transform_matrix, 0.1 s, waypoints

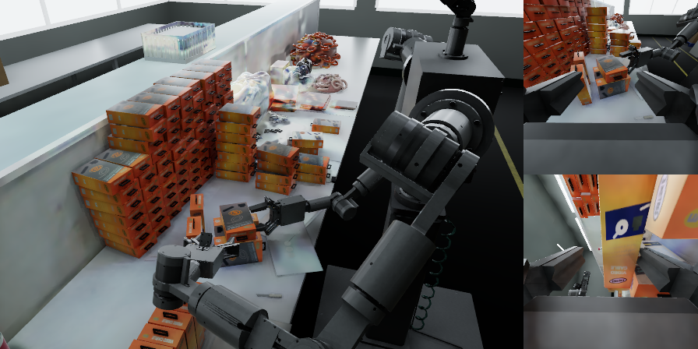R 457 59 133, 77 64 3, 2 2 -100, 74. L 470 308 249, 12 -92 -37, -99 -13 0, 72. Camera 123 1049 942, 24 -82 -51, -96 -28 0
right matrix: 0.640 0.020 0.768 0.457 -0.768 0.018 0.640 0.059 -0.002 -1.000 0.027 0.133; gripper: 0.074
left matrix: 0.044 -0.992 0.118 0.470 -0.372 -0.125 -0.920 0.308 0.927 -0.003 -0.375 0.249; gripper: 0.072

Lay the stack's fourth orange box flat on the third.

right matrix: 0.639 0.002 0.770 0.420 -0.770 0.007 0.639 0.033 -0.004 -1.000 0.006 0.132
left matrix: 0.042 -0.993 0.114 0.470 -0.379 -0.121 -0.918 0.308 0.925 -0.005 -0.381 0.249; gripper: 0.074
